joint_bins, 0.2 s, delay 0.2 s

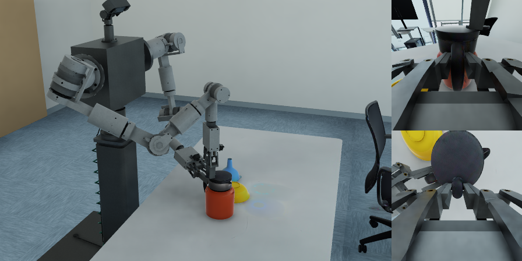R joints 155 -95 -107 -68 25 125 10, 426 -103 190, 0 -1 -100, 59 -81 1, 22. L joints 75 97 -21 -76 65 53 -91, 405 -44 133, 81 -52 -28, -54 -84 1, 24. Camera 928 -1684 976, -32 88 -34, 94 34 0

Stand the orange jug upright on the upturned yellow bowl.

127 120 135 130 115 129 164 0 128 128 128 128 128 128 128 0
